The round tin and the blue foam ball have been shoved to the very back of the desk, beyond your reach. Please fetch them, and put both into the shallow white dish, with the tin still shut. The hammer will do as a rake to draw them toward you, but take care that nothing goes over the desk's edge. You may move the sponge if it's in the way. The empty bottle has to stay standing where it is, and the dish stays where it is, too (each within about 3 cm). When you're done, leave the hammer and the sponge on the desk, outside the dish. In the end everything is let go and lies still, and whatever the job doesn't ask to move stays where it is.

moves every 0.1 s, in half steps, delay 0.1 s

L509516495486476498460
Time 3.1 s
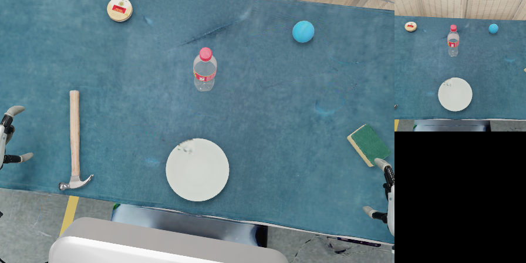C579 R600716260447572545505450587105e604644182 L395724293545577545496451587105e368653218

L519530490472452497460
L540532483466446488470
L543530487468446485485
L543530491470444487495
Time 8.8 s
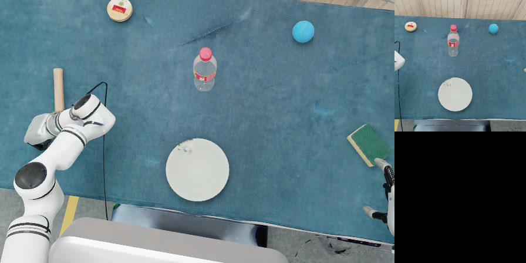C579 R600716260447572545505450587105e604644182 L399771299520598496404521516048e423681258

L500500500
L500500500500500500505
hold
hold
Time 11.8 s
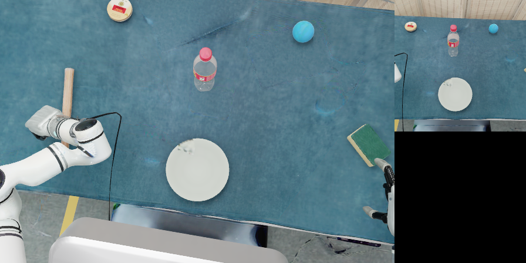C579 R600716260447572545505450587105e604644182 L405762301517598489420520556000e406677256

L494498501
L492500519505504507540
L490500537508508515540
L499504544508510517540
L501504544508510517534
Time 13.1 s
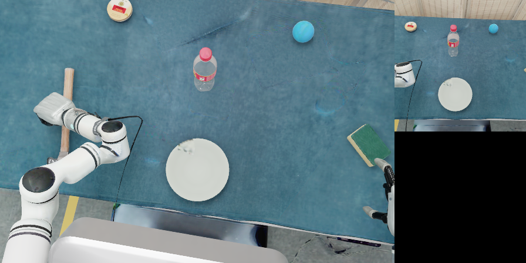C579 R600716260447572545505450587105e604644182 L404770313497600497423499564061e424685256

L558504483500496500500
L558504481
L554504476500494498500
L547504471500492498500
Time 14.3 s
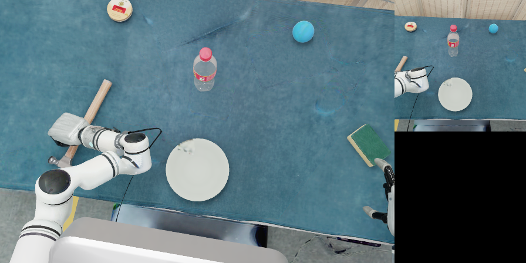C579 R600716260447572545505450587105e604644182 L413771299498600498414499551062e429687255

hold
hold
hold
hold
L497502494498494498482
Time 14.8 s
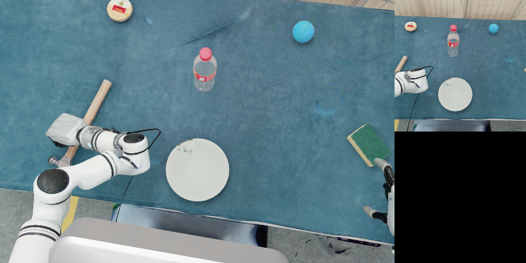C579 R600716260447572545505450587105e604644182 L412770299497600498414499552062e429686256

L499504488498490498482
L501502492500490498492
L505504489500490498500
L503504488500488498500
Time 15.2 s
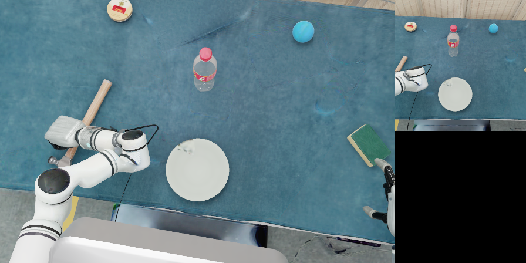C579 R600716260447572545505450587105e604644182 L411771297498600497411500545048e430686256

L503504488500492498500
L503506494
L504508498e514498500
L504510500e516498500
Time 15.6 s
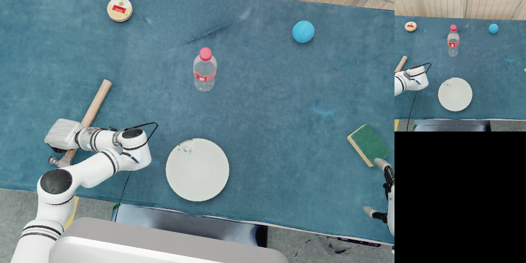C579 R600716260447572545505450587105e604644182 L411772295499600496409501541048e431686256

L504506504
L504506502
L506508499
L506508501
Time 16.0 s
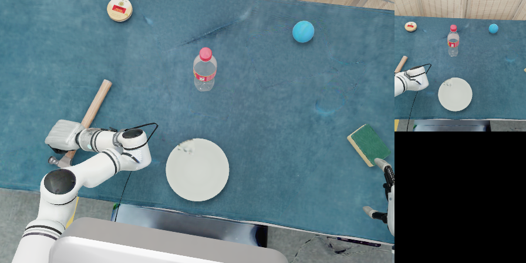C579 R600716260447572545505450587105e604644182 L411773295499600497409500541048e432686256

L504508502
L500500500
L500500500500500500500
hold
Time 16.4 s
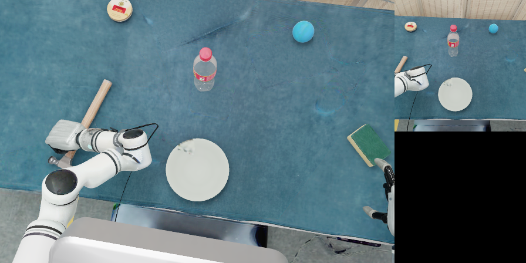C579 R600716260447572545505450587105e604644182 L410773295498600497409500541048e432687255

hold
L506502499500500498460
L506502499500500498460
L504502500500500500484
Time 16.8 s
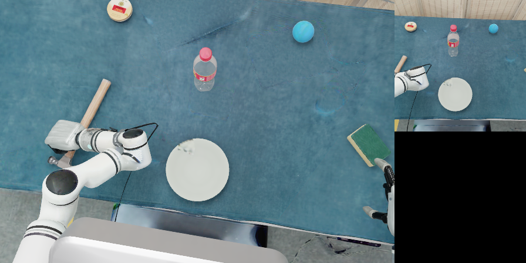C579 R600716260447572545505450587105e604644182 L410773295498600497409500541021e433687255

L502502500500500500483
L502502500500500500483
hold
hold
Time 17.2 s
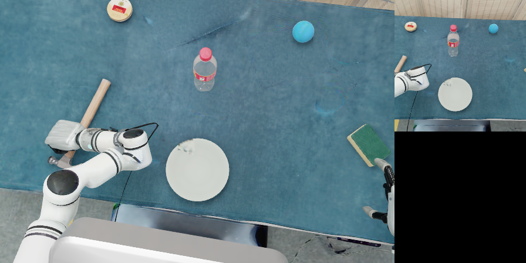C579 R600716260447572545505450587105e604644182 L410773295498600497409499541022e433686255

hold
hold
L507468505500506500490
L509436509500512498490
L496432517502526504490
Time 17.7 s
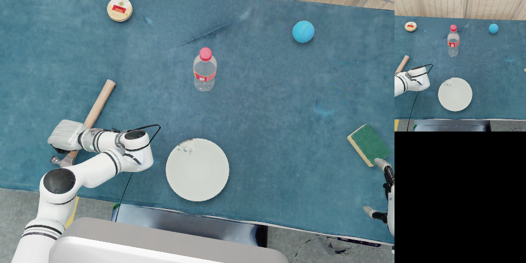C579 R600716260447572545505450587105e604644182 L414768295501600496411503546022e429684257

L490446517503536506490
L498468514500550504490
L496476517502558504490
L496484515502558502490
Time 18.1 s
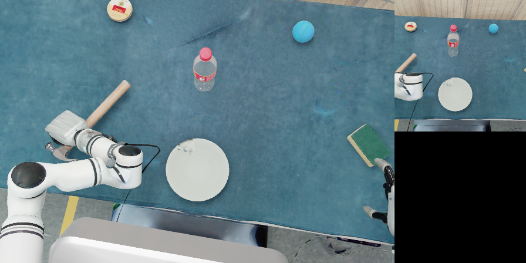C579 R600716260447572545505450587105e604644182 L416762299499600497429501570022e418678259

L496484515502558502490
L498486516502560504490
L500488518502560504490
L500492520500558504490
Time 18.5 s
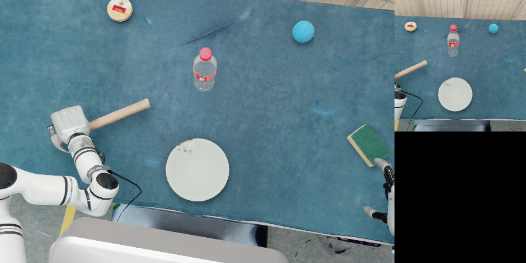C579 R600716260447572545505450587105e604644182 L419760302498600499472501596022e404671257

L499492522502558504490
L499492522502558504490
L496494521502558504490
L497494525502558504490
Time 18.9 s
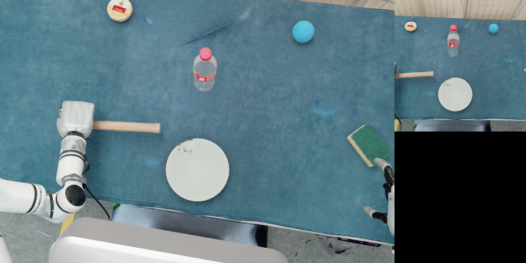C579 R600716260447572545505450587105e604644182 L423760305499600500511500599022e396663256

L495494527503558506490
L495496529505558507490
L493500529507558509490
L495504529509558511490
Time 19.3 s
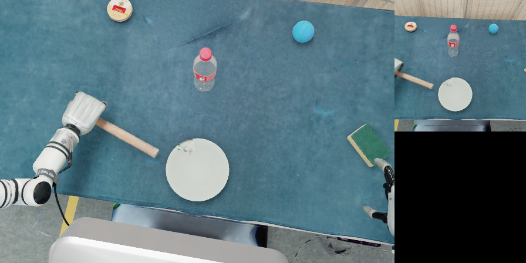C579 R600716260447572545505450587105e604644182 L427760309499600502553499585022e390657253

L495506531512558513490
L500508532511556511490
L508508533511556509490
L514512531513546507490
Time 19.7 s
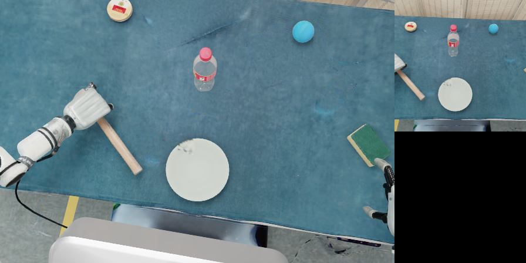C579 R600716260447572545505450587105e604644182 L428763314496600507585500553022e393662253

L515522522511536505490
L513532509504520502490
L509534505504510502490
L506532499
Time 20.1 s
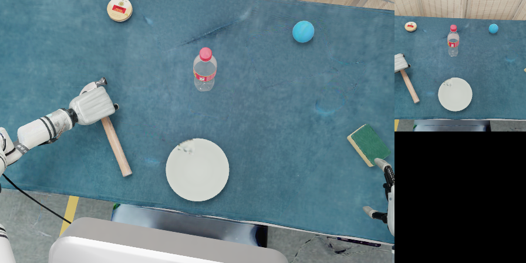C579 R600716260447572545505450587105e604644182 L430768317495599512592500539022e399671255

L500530496
L502516496
L502502498
hold
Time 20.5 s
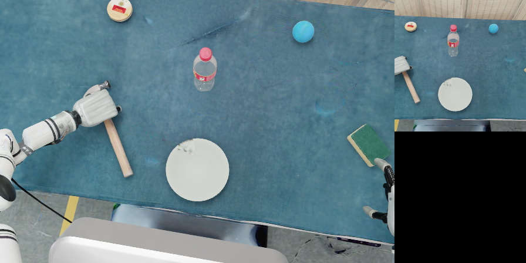C579 R600716260447572545505450587105e604644182 L430773317495599513592500539022e401678253

hold
hold
hold
hold
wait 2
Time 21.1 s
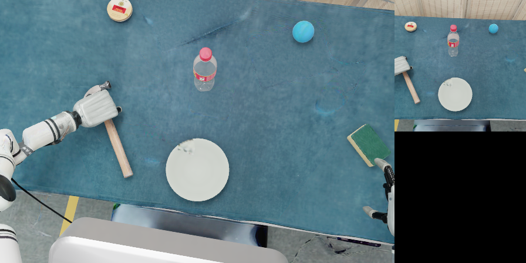C579 R600716260447572545505450587105e604644182 L431773317495599513592500538022e401678253

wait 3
L500494500500500500529
L500488500500500500529
L507466487504496502520
L513448468509494505506
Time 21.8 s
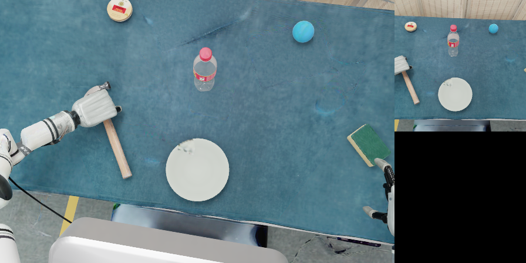C579 R600716260447572545505450587105e604644182 L430771317494599515593500538039e399674253

L522456447513488507500
L519478456511490507500
L523496435509488507500
L513494458513490509500
